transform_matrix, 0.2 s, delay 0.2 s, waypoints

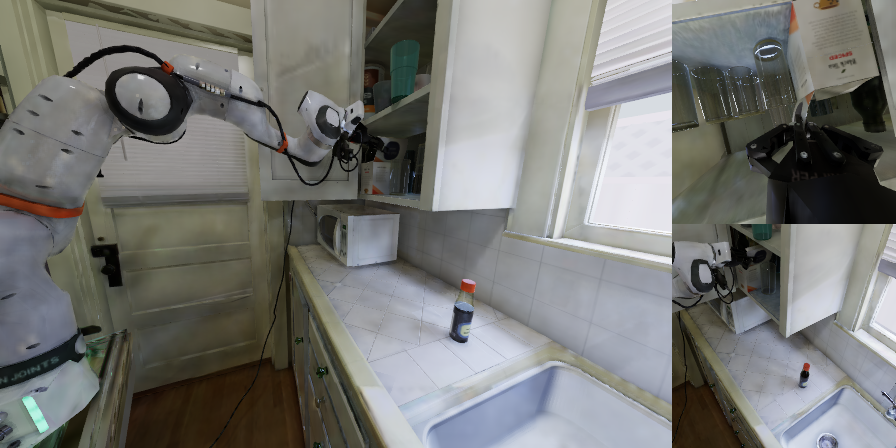R 893 -73 538, 92 -18 -34, 27 93 24, 5. Camera 216 -617 415, 62 76 -19, 78 -63 1
matrix: -0.269 0.272 0.924 0.893 0.315 0.931 -0.183 -0.073 -0.910 0.242 -0.336 0.538; gripper: 0.005

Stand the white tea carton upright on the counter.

matrix: -0.264 0.275 0.924 0.892 0.313 0.931 -0.188 -0.072 -0.912 0.240 -0.332 0.550; gripper: 0.000
